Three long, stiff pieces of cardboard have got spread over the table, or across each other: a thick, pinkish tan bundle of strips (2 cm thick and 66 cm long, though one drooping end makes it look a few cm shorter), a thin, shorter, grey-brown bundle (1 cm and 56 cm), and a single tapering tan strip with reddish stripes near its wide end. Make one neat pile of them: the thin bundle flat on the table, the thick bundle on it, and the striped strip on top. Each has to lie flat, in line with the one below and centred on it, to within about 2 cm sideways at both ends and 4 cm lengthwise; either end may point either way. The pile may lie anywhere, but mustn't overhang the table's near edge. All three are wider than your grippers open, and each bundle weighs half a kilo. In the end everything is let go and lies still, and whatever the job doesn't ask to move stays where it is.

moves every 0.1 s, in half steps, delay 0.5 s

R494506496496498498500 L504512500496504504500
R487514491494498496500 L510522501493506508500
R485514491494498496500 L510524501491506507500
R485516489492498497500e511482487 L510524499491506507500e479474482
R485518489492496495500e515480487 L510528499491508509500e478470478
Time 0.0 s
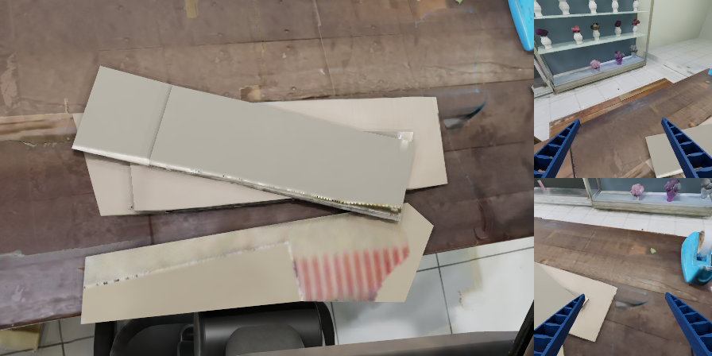C574 R652656301465560572591503542101e652630192 L449623299534527590594501465101e458635191

R483518487492496493500 L512534497489508509500
R483518487492498495500 L512530501489508509500
R483516489492496495500 L512528501489508509500
R487514491494496496500 L508520499493506508500e484480493
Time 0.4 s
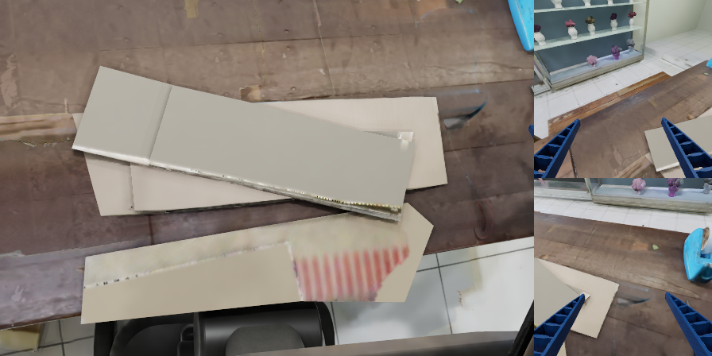C574 R650658300466563570590503542101e653630192 L450627299536532588592503461101e456634191

R487514491494498496500 L508520499493506508500e485478491
R485516489492498495500e513484493 L510528499491506507500
R483516487492496495500e516480495 L512530501491508509500
R485518487490496495500 L512528499489508509500
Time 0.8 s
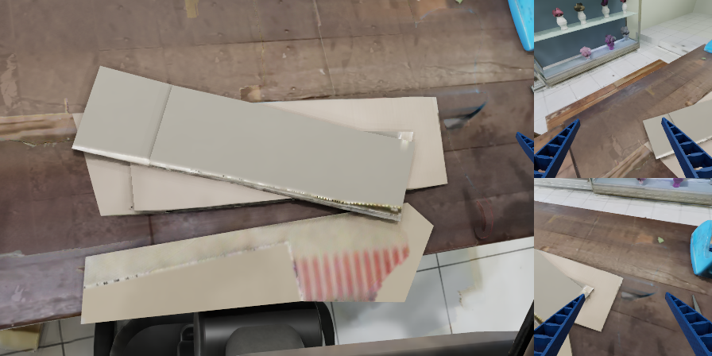C574 R647661298466567566590502544101e654628190 L452632299538539584590506457101e453630189

R483518487492496495500 L512528501489508509500
R487512491494496496500 L508520501493506508500e484480499
R487514491494498496500 L508520501493506508500e484480499
R485516489492498495500 L510528497491506507500
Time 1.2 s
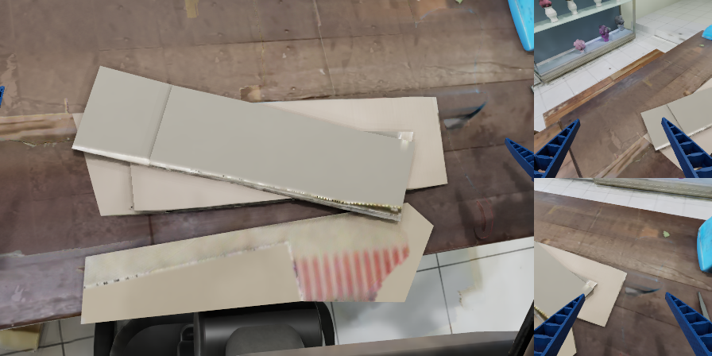C574 R644664296468571562589501546101e656626190 L455638299539547579587509451101e450626188

R481516489492496495500 L512528499491508509500
R483514491492496495500e514486503 L512526501491508509500
R483514491492496495500e516484503 L512526501491508509500
R489514491494496496500 L510520499492506505500
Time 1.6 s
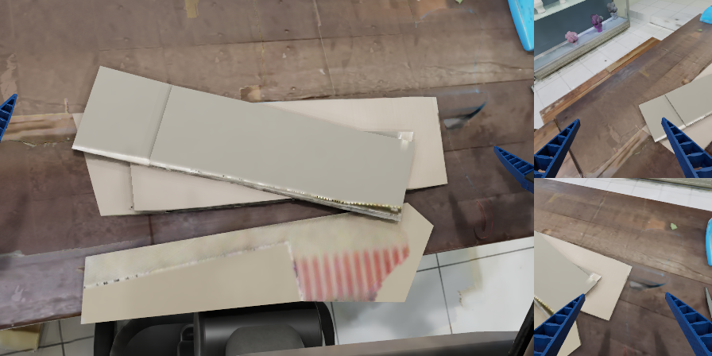C574 R642667294469575558588500547101e657624190 L457642299540554574584511447101e447624189

R487514489494498496500 L510520501494506506500e485482509
R485514489494498496500 L510526501491508509500e483480511
R481516489492496495500 L510530497489508511500
R483516489492496495500e515486509 L510528501491508509500
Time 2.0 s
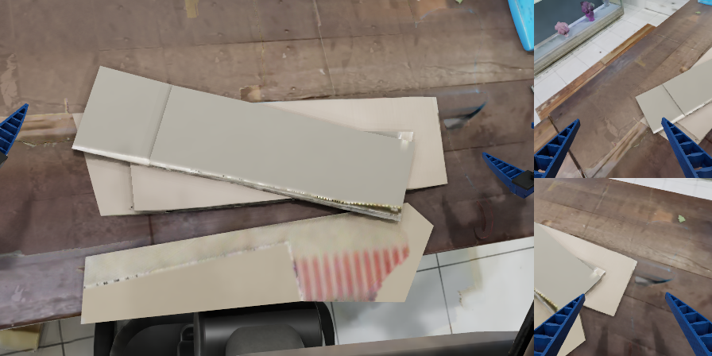C574 R638670292470579553587500549101e658623191 L459648299540561569580513442101e445621191

R483514491494496496500e517482509 L512526501491508509500
R489512491494496496500 L508520501493506508500
R487512489494496496500 L510520501494506506500
R485514491492496495500 L510524499491508507500
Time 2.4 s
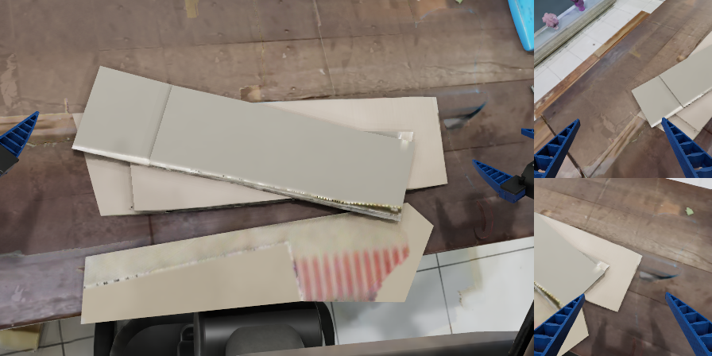C574 R636673290472582550587499550101e659623191 L461652299540566564577514438101e443619192

R481516491492496495500 L510526499491508509500e485480519
R483514491494496496500e515486515 L510526501491508509500e484480521
R481514489492496495500e517482515 L512528499489508509500
R489512491494498496500 L508520501493506508500
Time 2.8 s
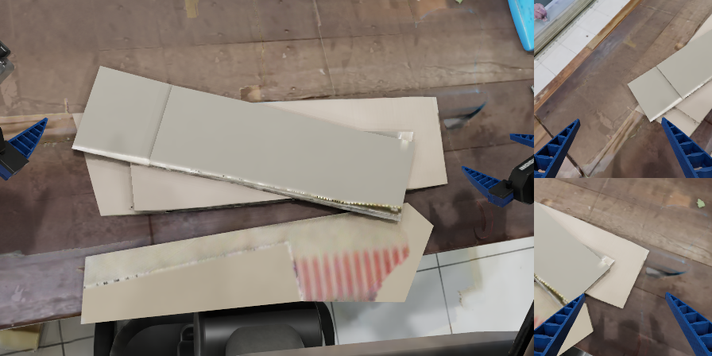C574 R633676288474585545585499552101e662620193 L463658299538572557573515433101e440617196

R486510493496496496495 L508520501493506508495
R485514491494496496495 L508524501491506509495
R483516491492496495500e514486525 L510526501491508509500
R483514491492496495500e518482527 L512526501491508509500
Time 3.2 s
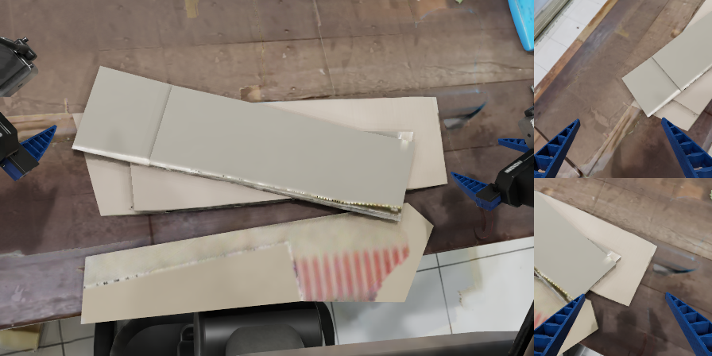C574 R630679286476588540584499553101e663619196 L465664298537578550568514428101e438614200

R485514491492496493500 L512526501491508509500
R486510493494498496500 L508520501494506506500e492484523
R484510493496496498500 L506520500494506506500e490482523
R485514491494496496500e514484525 L508524499491506509500
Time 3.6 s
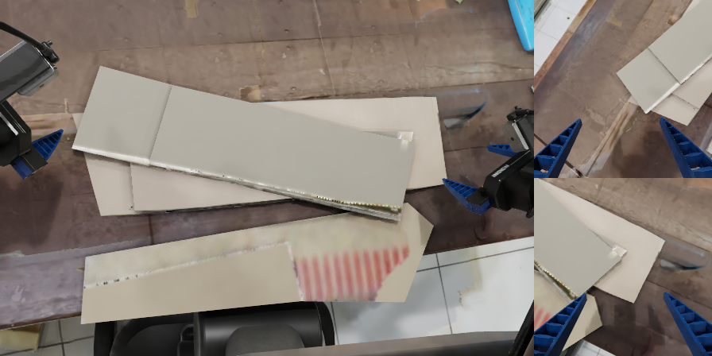C574 R627682284478591536584499555096e664619199 L467668298534583544564514424097e437613204

R483514491492496495500e516480533 L510526501491508509500
R485514491492494493500 L510526501491508509500
R485514491492496495500 L510526501491508509500
R486510493 L510518501493506508500e498488528
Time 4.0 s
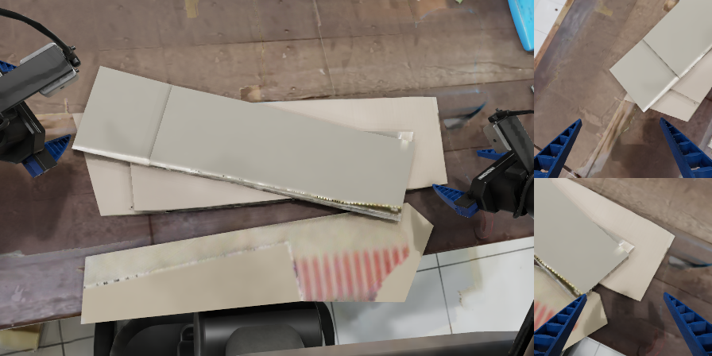C574 R625684283480593531583499556096e666618203 L469673299532587539560513421097e436612209

R488512495496498496500e510486527 L510520503493506508500e498486530
R485516491494498496500e511484537 L508524501491508509500
R487514491492496493500 L510526501491508509500
R487514491492496493500 L512526503491508507500
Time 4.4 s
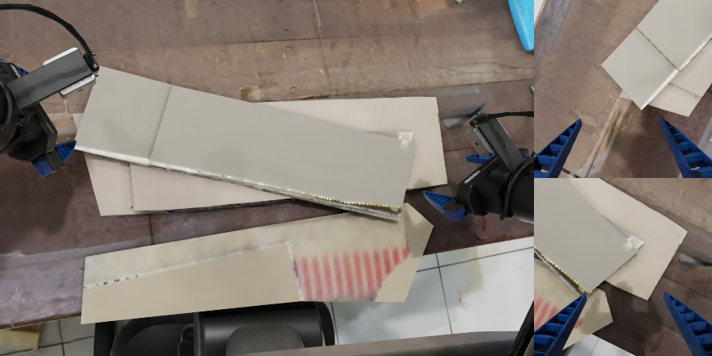C574 R621687280483595525581499559096e668616209 L471679298527591530554512417097e436611216

R483514493494496496500 L512526501491506507500
R486512493e506486531 L510518501494506506500e502488530
R488510495496498498500e509480535 L508516501494506506500e500482530
R494510494494496494500 L502518502493504508500
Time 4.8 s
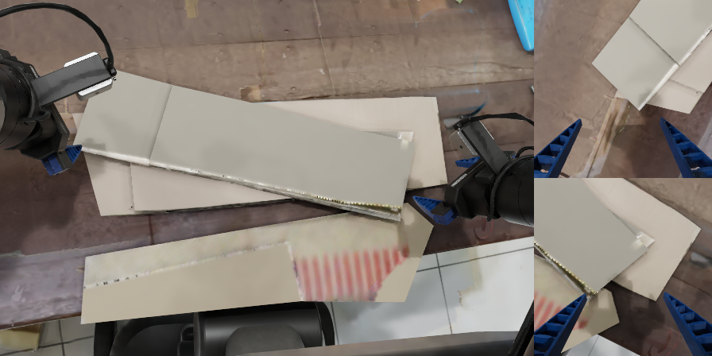C574 R618690278486597521580499560096e668615214 L473684298523594524549510413097e437611222

R488510493494498496500 L506518500493504508500
R486510495494498498500e498494528 L508516501496506506500
R490510495e504486532 L508514503496506506500e504490524
R496508498496498498500 L506514500496504506500e502486526
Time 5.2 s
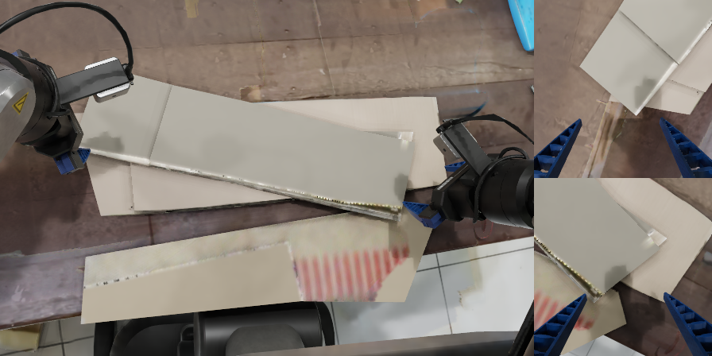C574 R615693277488598517579499561096e668616219 L475688298520597517545507411097e438612228

R494508496 L502510502496504504500
R492506497496498498500 L502510500496502504500
R494506496e500486528 L506510500496502504500
R492506497e504480530 L506510500e503490518
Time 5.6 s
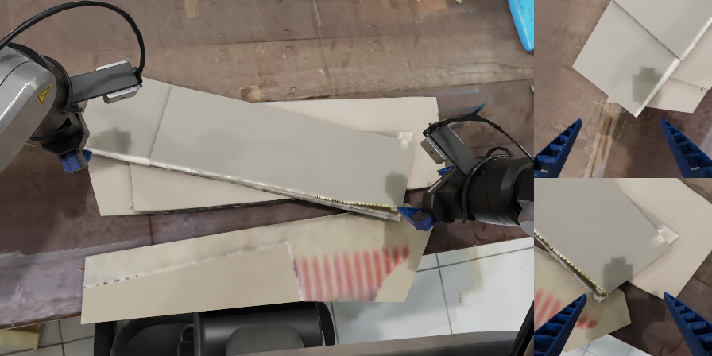C574 R613695275490599513578500562096e667616224 L476692298515598513541505409097e440612233

R500504498498498496500 L504506500498502502500e499482516
R498504498 L498506500498502504500
R496504500498500498500 L500508502498502504500
R494506496e498488522 L502508500498502504500
